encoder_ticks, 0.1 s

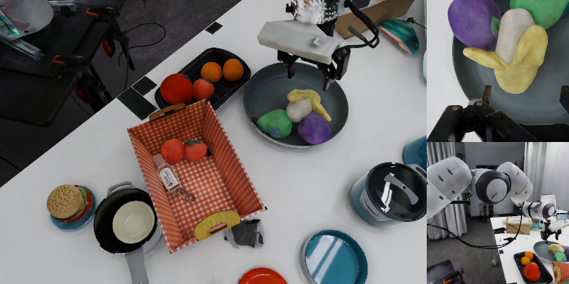R joints -16 54 13 -72 -19 137 -61, 798 -105 92, 20 -8 -98, -88 41 -22, 80. Camera 692 -549 577, -12 45 -89, 97 23 -2
1870,2666,2192,1233,1833,3604,1354,80

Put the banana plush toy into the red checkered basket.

1875,2685,2184,1249,1833,3617,1375,80
